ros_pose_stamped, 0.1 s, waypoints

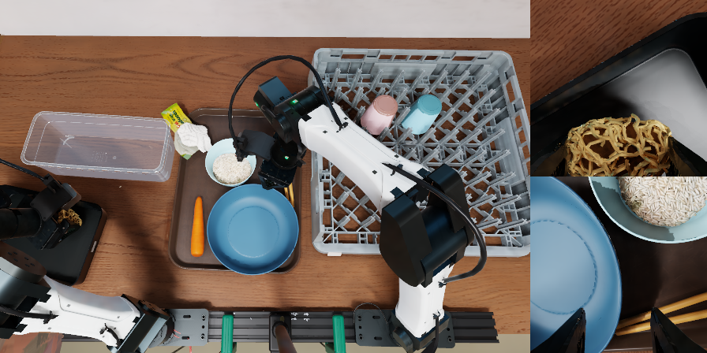R 303 23 97, -17 28 -95, 92 -30 -25, 37. L 223 484 34, 25 -22 -94, -67 -75 0, 55. Camera 63 34 792, 33 0 -94, 0 -100 0
right_pose: {position: {x: 0.3034, y: 0.0230, z: 0.0970}, orientation: {x: -0.805, y: -0.570, z: -0.013, w: 0.164}}
right_gripper: {position: 0.0373}
left_pose: {position: {x: 0.2228, y: 0.4838, z: 0.0337}, orientation: {x: 0.921, y: -0.351, z: 0.159, w: 0.060}}
left_gripper: {position: 0.0547}

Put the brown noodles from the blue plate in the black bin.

right_pose: {position: {x: 0.3031, y: 0.0213, z: 0.0943}, orientation: {x: -0.808, y: -0.568, z: -0.011, w: 0.157}}
right_gripper: {position: 0.0364}
left_pose: {position: {x: 0.2219, y: 0.4859, z: 0.0200}, orientation: {x: 0.922, y: -0.347, z: 0.159, w: 0.061}}
left_gripper: {position: 0.0499}
